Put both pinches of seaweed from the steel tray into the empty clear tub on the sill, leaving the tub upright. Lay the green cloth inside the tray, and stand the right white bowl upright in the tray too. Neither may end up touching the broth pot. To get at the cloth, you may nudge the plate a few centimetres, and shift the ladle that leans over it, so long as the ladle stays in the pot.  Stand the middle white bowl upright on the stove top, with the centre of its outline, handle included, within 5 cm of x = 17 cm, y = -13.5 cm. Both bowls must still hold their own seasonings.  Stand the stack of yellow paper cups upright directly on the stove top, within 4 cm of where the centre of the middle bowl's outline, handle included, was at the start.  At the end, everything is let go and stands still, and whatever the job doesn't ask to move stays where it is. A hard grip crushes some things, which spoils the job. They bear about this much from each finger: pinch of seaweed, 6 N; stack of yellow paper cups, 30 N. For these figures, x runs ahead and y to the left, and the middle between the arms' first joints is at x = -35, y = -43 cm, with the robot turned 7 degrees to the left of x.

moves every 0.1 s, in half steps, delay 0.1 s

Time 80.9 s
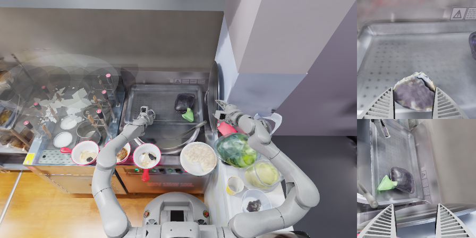C555 R559751443467557575513424563070e628729311 L454821483507565576600498492066e425724347

L565488488501514502500
L567484492502514503500
L571476496504514502500
L574470497505514501500
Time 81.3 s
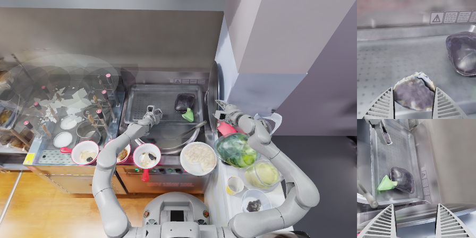C555 R559751443467557575513424563070e628729311 L468818482514564576599498484066e425723347

L572470498504514502500
L572468498504514502500
L572470498505516501500e512500505
L572472498505516501500e511502503
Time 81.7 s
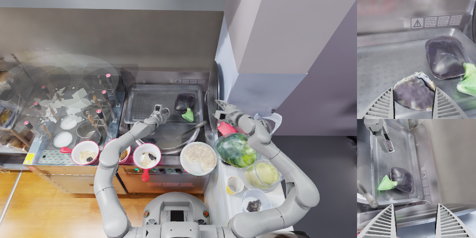C555 R559751443467557575513424563070e628729311 L482812481521562575597498475066e428722348

L571486491502514503500
L574482492502514503500
L571474496504516502500
L570470497505516501500
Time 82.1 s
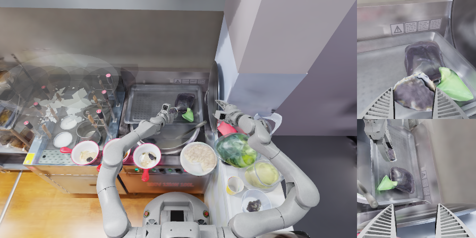C555 R559751443467557575513424563070e628729311 L497809479528561574594498466066e432721349

L569470495505514501500
L569470495504514502500
L567468489505516501500e513500502
L565464486507516500500e503504501
